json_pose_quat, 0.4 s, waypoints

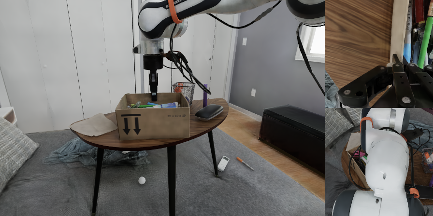R 704 244 86, 0 0 -100, -88 48 0, 4. Camera 27 603 285, 82 -48 -30, -51 -86 -2
{"arm": {"position": [0.704, 0.244, 0.086], "rotation": [0.000, -0.509, 0.861, -0.001], "gripper": 0.004}}

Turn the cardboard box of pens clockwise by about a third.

{"arm": {"position": [0.704, 0.245, 0.131], "rotation": [-0.002, -0.512, 0.859, 0.001], "gripper": 0.000}}
